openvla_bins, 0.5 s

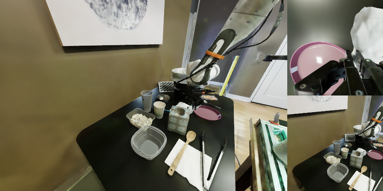R 388 96 707, 20 93 31, -68 -10 72, 9. Camera 499, -3 -89 -46

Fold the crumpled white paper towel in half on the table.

94 96 149 110 138 112 0
